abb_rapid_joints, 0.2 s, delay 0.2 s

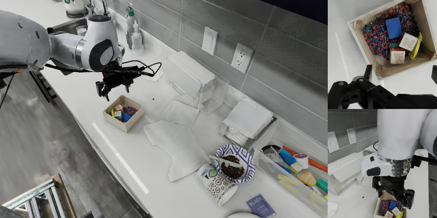R joints 36 8 0 -120 0 129 -54, 463 327 118, 0 0 -100, -100 3 0, 88. Camera 268 -296 769, 37 53 -76, 82 -57 0
MoveAbsJ [35.6,8.0,-0.4,-120.1,0.0,128.7,-53.6], vmax, fine, tool0;
g_MoveTo 88.0;

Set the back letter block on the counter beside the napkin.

MoveAbsJ [36.2,10.0,-0.3,-121.7,0.0,132.2,-52.4], vmax, fine, tool0;
g_MoveTo 44.4;
